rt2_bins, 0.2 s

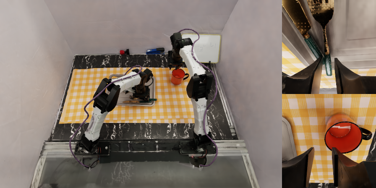R 494 -202 145, 35 -1 -94, -3 -100 0, 34. L 326 -20 24, -2 -5 -100, 98 -19 -1, 19. Camera -187 8 952, 51 1 -86, -1 -100 -2

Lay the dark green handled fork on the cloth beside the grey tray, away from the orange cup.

0 128 128 128 128 128 128 159 128 128 127 128 128 128 202
